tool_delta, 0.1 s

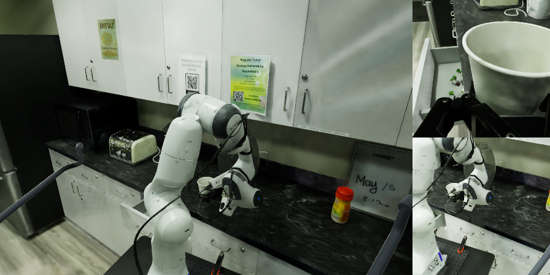R -6 731 1099, -63 37 68, 73 -2 69, 72. Camera 841, 0 36 93, 100 0 0

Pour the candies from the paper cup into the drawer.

R485521468500499504501
